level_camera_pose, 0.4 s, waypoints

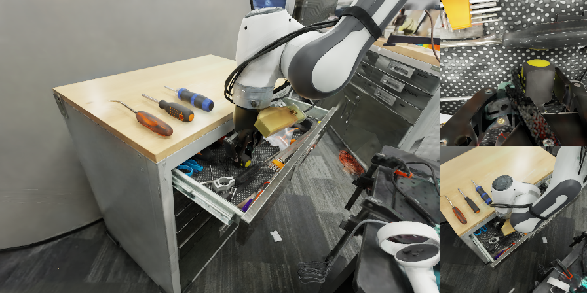R 85 361 449, 1 100 -1, -74 0 -67, 36. Camera 253, 4 58 81, 100 -7 0
R521590362501600499426500433036

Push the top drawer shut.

R522586362501600499426500433043
